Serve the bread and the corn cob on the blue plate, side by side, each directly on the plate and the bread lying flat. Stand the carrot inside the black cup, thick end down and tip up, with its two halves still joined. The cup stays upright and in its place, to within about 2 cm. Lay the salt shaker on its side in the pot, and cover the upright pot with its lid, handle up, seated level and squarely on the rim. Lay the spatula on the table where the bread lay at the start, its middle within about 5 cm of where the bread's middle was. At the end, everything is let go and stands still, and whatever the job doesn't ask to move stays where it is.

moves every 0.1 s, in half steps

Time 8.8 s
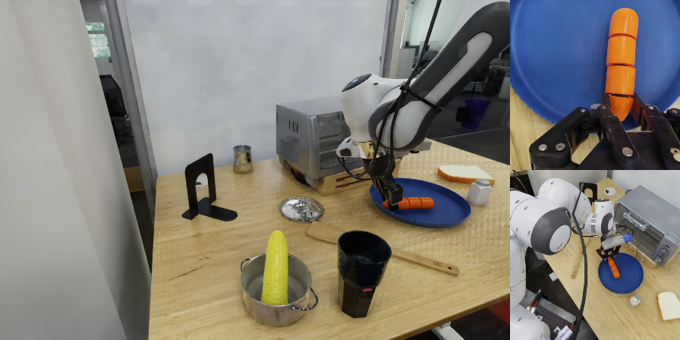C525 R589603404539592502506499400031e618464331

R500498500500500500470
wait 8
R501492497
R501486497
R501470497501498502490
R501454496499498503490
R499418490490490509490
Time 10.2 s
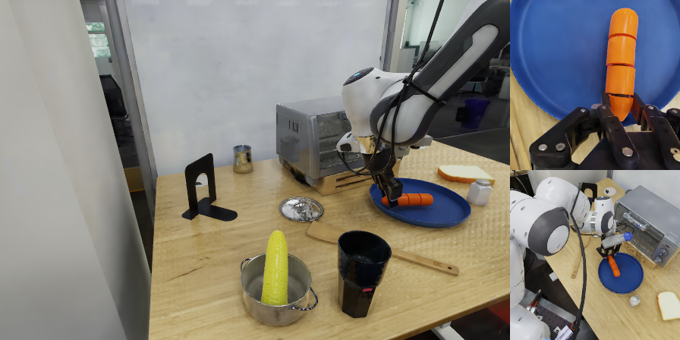C525 R588600405538592503506501400031e619463329

R499388484483484518490
R495380477474478525490
R494384468470476531490
R490396461469474533490
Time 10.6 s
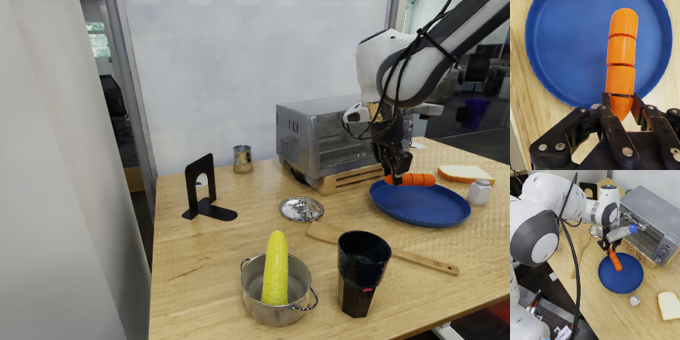C525 R587582404528596498516493402031e628455322

R483408455469474533490
R475416449469474533490
R470420445469472533490
R465424442471472533490
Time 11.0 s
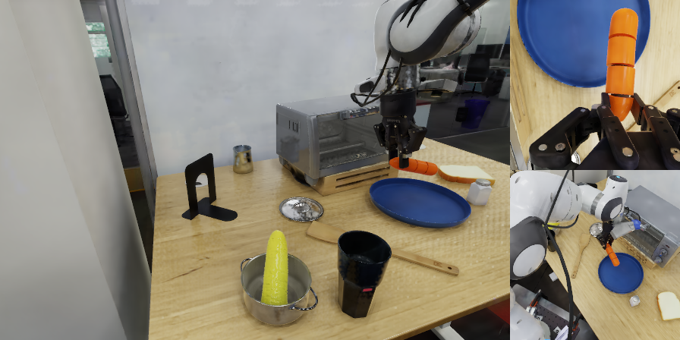C525 R584569398513598487529483406031e635451316

R460426441471472534490
R455430439471472534490
R453432437469472535490
R450436436471472534490
